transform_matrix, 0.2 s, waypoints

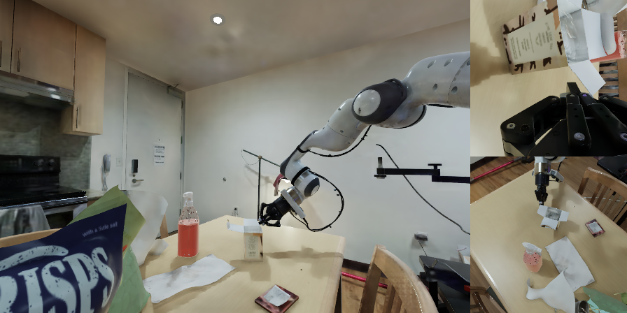R 715 -251 101, 57 62 -54, 59 15 79, 0. Camera 349 506 364, 54 -84 4, -84 -54 1
matrix: -0.568 0.593 0.570 0.715 0.773 0.149 0.616 -0.251 0.281 0.791 -0.543 0.101; gripper: 0.000

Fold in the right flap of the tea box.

matrix: -0.547 0.614 0.569 0.714 0.787 0.144 0.600 -0.246 0.287 0.776 -0.562 0.114
